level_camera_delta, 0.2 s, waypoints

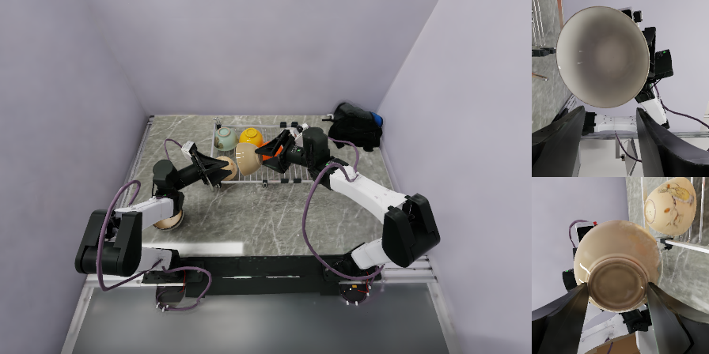R 5 621 451, -80 33 50, 33 94 -8, 61. L -121 633 412, 85 -4 52, -4 -100 0, 54. Camera 855, 2 86 51, 100 -2 0

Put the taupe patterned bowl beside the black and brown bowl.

R512443479507497538485 L528476485501509487499
